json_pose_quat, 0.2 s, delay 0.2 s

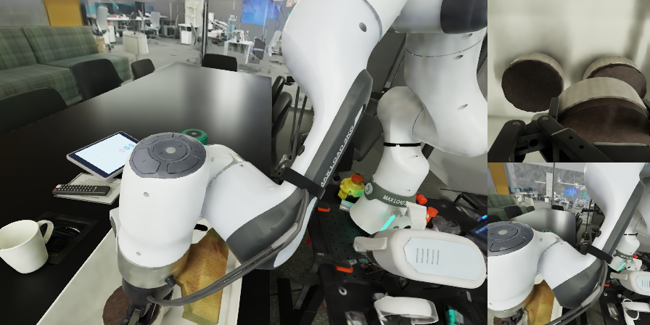R 556 354 126, 16 -2 -99, 3 100 -2, 80. Camera 429 561 583, -1 -86 -52, -99 -6 13
{"arm": {"position": [0.556, 0.354, 0.126], "rotation": [0.079, 0.014, 0.997, -0.011], "gripper": 0.080}}

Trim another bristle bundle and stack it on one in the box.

{"arm": {"position": [0.572, 0.393, 0.065], "rotation": [0.087, 0.023, 0.996, -0.004], "gripper": 0.040}}
